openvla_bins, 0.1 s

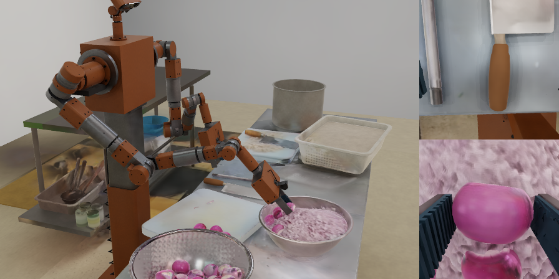R 268 227 1659, 65 74 15, -17 34 -93, 49. L 37 93 2129, 25 94 23, -37 31 -88, 87. Camera 933, 0 -94 -34

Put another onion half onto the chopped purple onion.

128 130 129 128 128 128 18 128 128 128 128 128 128 255
